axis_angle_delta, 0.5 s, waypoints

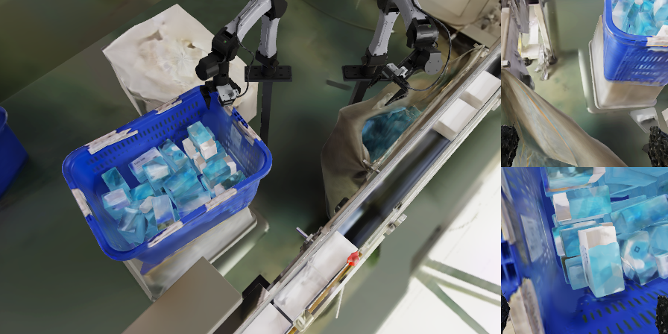R 268 -418 72, 34 -8 -94, 37 -90 21, 94. L 332 140 209, 45 -67 -59, -81 -58 5, 85. Camera 1169 -313 1303, -46 1 -89, 1 100 0

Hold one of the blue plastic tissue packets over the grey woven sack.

right position: 0.4 -3.9 -4.6; rotation: -0.37 0.18 0.91 9.0
left position: 1.1 -4.5 0.1; rotation: -0.31 -0.39 -0.87 21.7; gripper: 8.4
